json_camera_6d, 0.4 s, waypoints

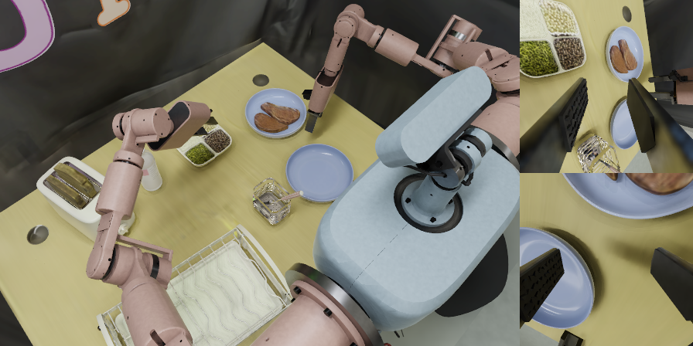R 174 -169 1336, -16 66 73, 40 -63 66, 81. L -144 -130 1150, 41 -11 91, 70 -60 -39, 35. Camera 1131, 0 -53 -85
{"right": {"position": [0.174, -0.169, 1.336], "rotation": [-0.903, -0.397, 0.165, 0.400, -0.634, 0.662], "gripper": 0.081}, "left": {"position": [-0.144, -0.130, 1.150], "rotation": [-0.588, -0.790, 0.171, 0.698, -0.603, -0.387], "gripper": 0.035}}

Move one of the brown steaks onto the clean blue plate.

{"right": {"position": [0.113, -0.227, 1.391], "rotation": [-1.000, 0.002, 0.007, 0.002, -0.849, 0.529], "gripper": 0.082}, "left": {"position": [-0.143, -0.128, 1.151], "rotation": [-0.590, -0.788, 0.176, 0.697, -0.607, -0.381], "gripper": 0.036}}
